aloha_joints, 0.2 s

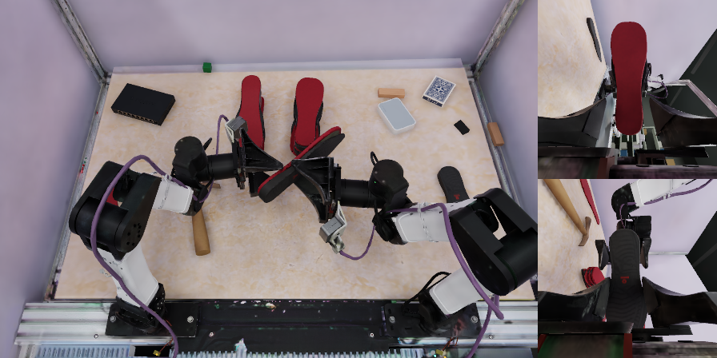R joints 30 87 24 63 -54 -91, 266 -16 198, 9 100 0, 0 0 100, 64. L joints -21 103 36 70 63 -92, 270 26 193, 11 -99 2, -2 2 100, 87. Camera -165 15 956, 49 3 -87, 1 -100 -3
[-0.365, 1.789, 0.632, 1.218, 1.097, -1.601, 1.00, 0.529, 1.525, 0.422, 1.103, -0.950, -1.596, 0.73]

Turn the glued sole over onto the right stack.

[-0.379, 1.772, 0.611, 1.241, 1.093, -1.616, 1.00, 0.529, 1.525, 0.422, 1.103, -0.950, -1.596, 0.35]
